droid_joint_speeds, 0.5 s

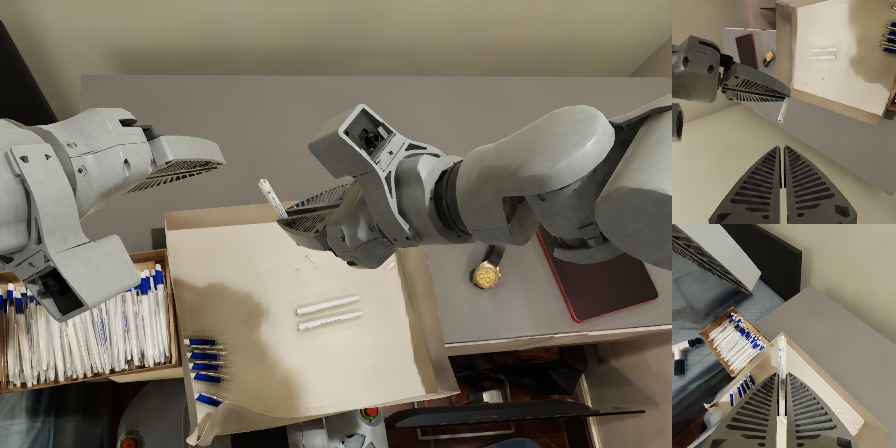R joints 36 -43 -116 -94 110 -53 6, 596 -48 300, 30 43 -85, 74 -66 -8, 8. L joints 5 55 63 -93 11 -37 -56, 631 37 391, 41 -62 -67, -5 71 -70, 4. Camera 372 27 881, 34 -19 -92, -14 -98 15

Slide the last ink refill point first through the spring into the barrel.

[-0.06, 0.08, -0.07, -0.01, -0.54, -0.07, 0.40, 0.96, 0.00, -0.04, 0.04, -0.21, 0.21, 0.26, -0.09, 0.90]
